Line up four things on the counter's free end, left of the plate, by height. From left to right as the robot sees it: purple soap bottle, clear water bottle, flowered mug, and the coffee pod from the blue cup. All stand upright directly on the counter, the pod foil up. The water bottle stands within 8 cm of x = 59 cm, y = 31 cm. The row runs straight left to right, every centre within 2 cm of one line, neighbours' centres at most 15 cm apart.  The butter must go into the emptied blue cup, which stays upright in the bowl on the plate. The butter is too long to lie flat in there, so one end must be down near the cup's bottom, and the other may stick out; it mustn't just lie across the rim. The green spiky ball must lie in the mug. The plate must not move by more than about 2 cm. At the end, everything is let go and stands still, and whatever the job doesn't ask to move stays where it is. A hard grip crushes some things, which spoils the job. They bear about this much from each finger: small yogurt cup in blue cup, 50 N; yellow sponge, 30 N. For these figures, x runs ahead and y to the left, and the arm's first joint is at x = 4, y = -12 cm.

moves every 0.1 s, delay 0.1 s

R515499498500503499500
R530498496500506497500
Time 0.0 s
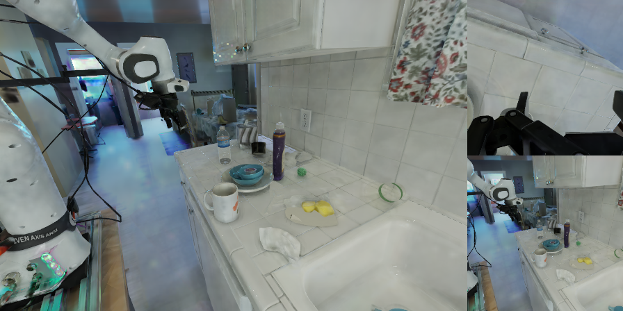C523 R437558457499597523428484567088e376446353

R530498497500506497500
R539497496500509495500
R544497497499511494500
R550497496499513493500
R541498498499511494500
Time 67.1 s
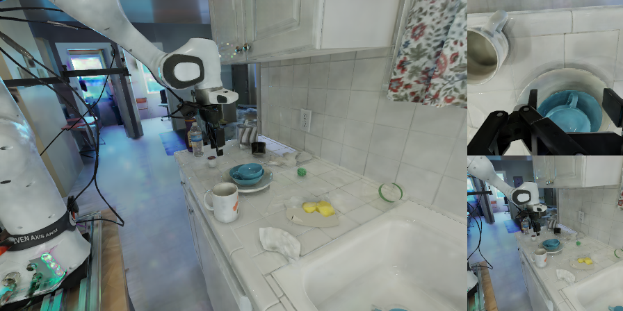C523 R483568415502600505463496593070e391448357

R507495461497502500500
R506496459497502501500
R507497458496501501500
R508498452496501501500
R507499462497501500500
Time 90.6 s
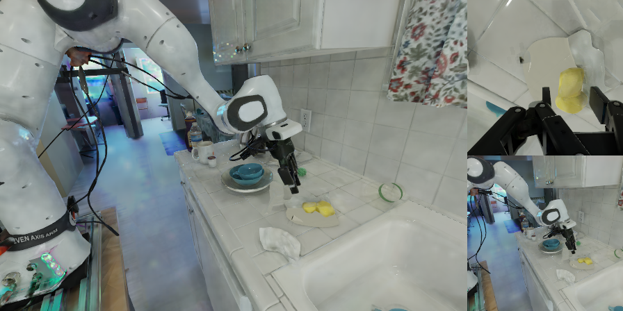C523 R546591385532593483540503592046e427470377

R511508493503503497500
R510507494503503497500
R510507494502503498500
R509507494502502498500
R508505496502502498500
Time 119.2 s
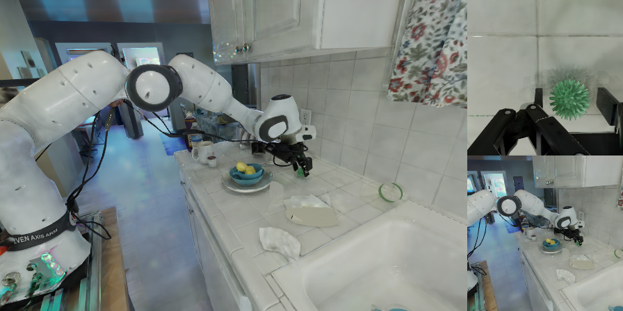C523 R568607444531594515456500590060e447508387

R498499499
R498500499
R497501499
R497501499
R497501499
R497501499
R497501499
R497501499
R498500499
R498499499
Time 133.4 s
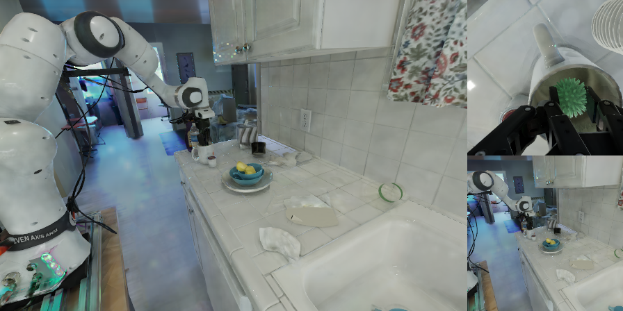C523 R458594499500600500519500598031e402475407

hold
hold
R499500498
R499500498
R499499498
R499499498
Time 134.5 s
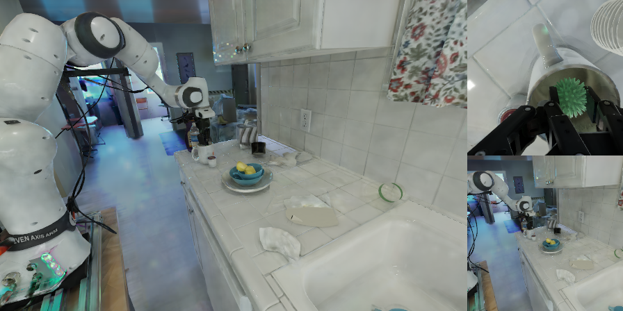C523 R458594499500600500518501598031e402476407

R500499500500500500506
R500499500500500500506
hold
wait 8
R500487499
R500475499
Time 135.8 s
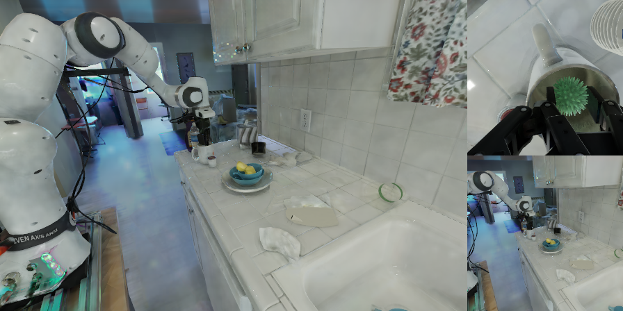C523 R458594499500600499518501598037e402475406

R500454499
R500438498
R500428497
R500425496
R500448495
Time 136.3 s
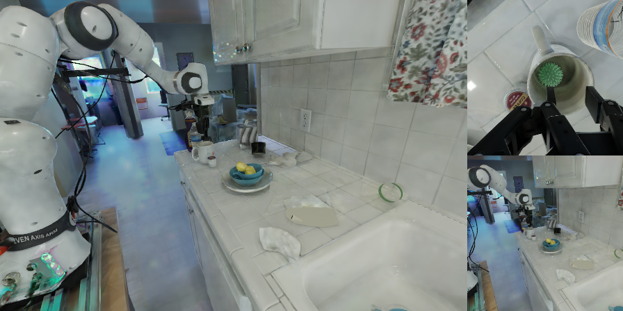C523 R458573500498600501518500598037e401470402

R501472495
R503493495498500497500
R504505496498500497500
R504507497498501497500
R503505498499501497500
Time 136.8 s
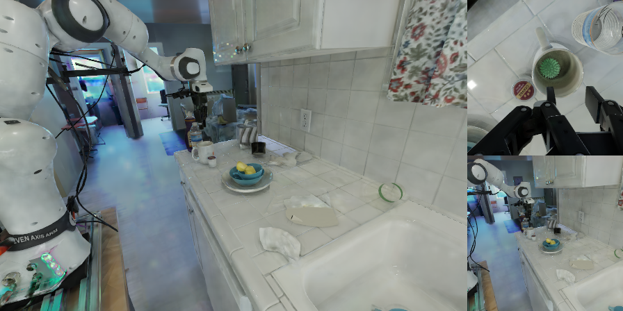C523 R458566499498600500518500598037e400467399

R501502500
hold
R500499502
hold
hold
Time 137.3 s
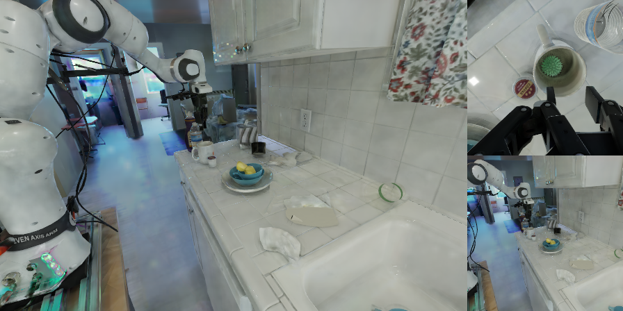C523 R458567499500600500519500598037e399467400

hold
R500498499
R499498499
R499498499
R499498499
R499498499
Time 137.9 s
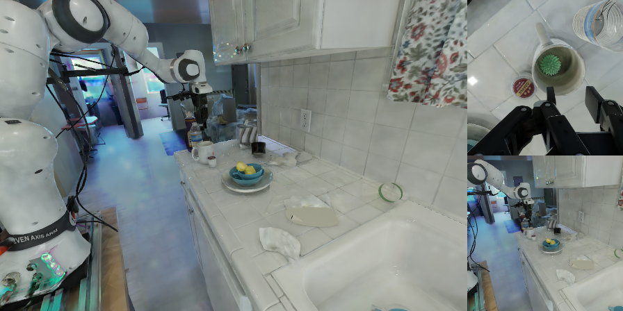C523 R459567499500600500519500598037e399467399

hold
hold
hold
hold
hold
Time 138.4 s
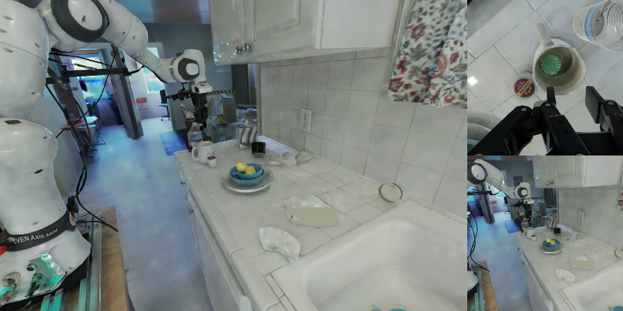C523 R459566499500600500519500598037e399467399

hold
hold
hold
hold
hold
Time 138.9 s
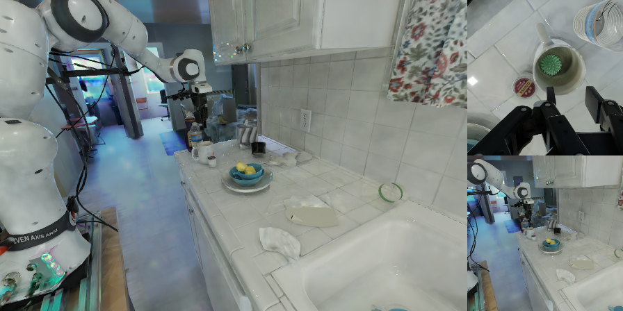C523 R459566499500600500519500598037e399467399

hold
hold
hold
hold
hold
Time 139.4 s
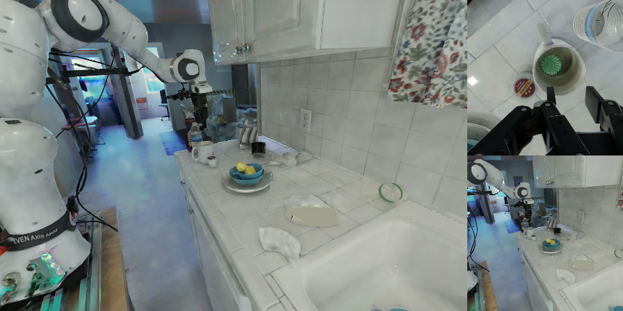C523 R459566499500600500519500598037e399467399

done
